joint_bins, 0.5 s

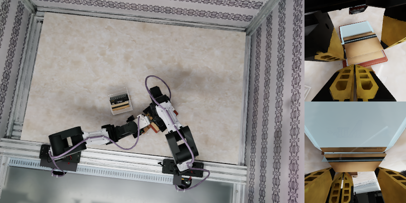R joints 27 104 61 -56 -15 68, 210 -142 24, -26 14 -95, -65 -75 6, 84. L joints -64 111 45 26 -8 -7, 205 -96 15, 44 -63 -64, -82 -57 0, 0. Camera 55 -150 1451, 18 2 -98, 11 -99 0

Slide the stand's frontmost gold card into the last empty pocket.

129 130 129 128 129 130 216 128 128 128 128 128 128 0
